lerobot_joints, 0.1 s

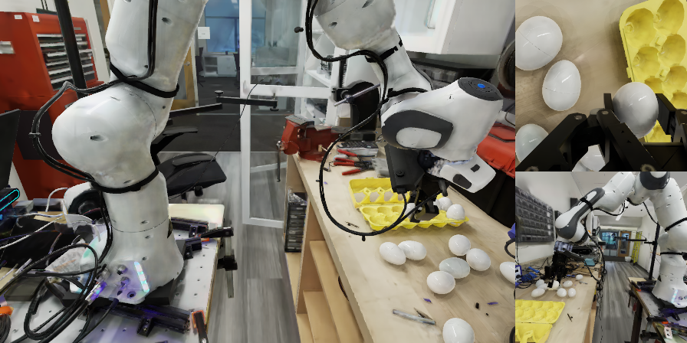R joints -3 26 8 -115 28 147 -5, 632 97 104, 12 33 -94, 23 91 35, 44. Camera 207 -469 497, 4 89 -44, 100 -4 2
{"j1.pos": -3.0, "j2.pos": 26.4, "j3.pos": 8.0, "j4.pos": -114.6, "j5.pos": 28.4, "j6.pos": 146.6, "j7.pos": -5.2, "grip.pos": 50}

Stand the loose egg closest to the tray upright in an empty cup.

{"j1.pos": -4.0, "j2.pos": 28.3, "j3.pos": 7.8, "j4.pos": -110.0, "j5.pos": 33.3, "j6.pos": 136.1, "j7.pos": 3.2, "grip.pos": 34}
